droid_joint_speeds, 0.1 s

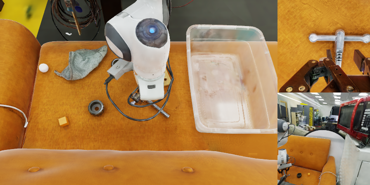R joints 6 78 4 -101 -36 175 -7, 455 133 32, -6 1 -100, -74 67 5, 44. Camera 772 103 674, -46 0 -89, 1 100 0

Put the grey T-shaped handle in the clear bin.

[0.01, 0.01, -0.01, 0.00, 0.00, 0.02, 0.01, 0.49]
